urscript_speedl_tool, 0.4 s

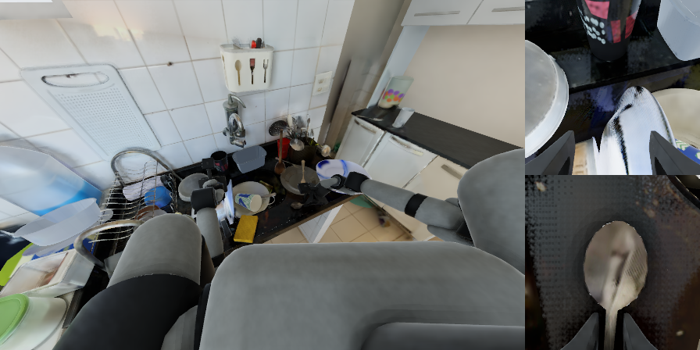R 178 596 386, -53 84 -9, -18 0 98, 15. L -219 482 440, -13 57 81, 99 -1 16, 45. Base. Camera 609, -3 72 70, 100 4 0

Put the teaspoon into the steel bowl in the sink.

speedl(in_tool([0.083, 0.002, -0.031, -0.12, 0.03, 0.22]), a=5) # right
rq_move(255) # right
speedl(in_tool([0.000, 0.000, 0.000, 0.00, 0.00, 0.00]), a=5) # left
rq_move(125) # left
set_base([0.000, 0.000, 0.000])
